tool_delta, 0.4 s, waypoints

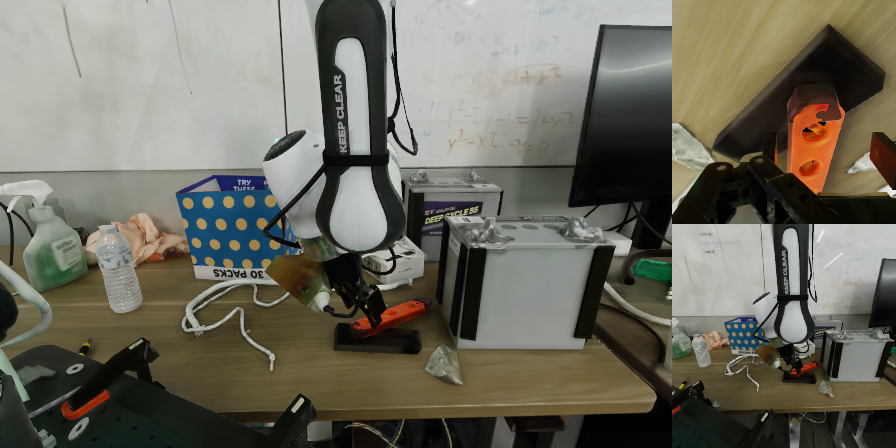R 44 371 545, 33 92 23, -58 1 81, 71. Camera 425, 0 34 94, 100 1 0

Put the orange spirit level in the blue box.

R513500523500501500496
